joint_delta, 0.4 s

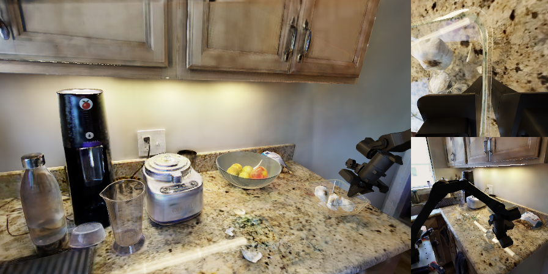R joints -20 130 91 -41 -18 -4, 448 -104 66, 26 23 -94, -20 -94 -28, 4. Camera 20 698 502, 88 -36 -31, -36 -93 5

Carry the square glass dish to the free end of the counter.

R450481461514500498496
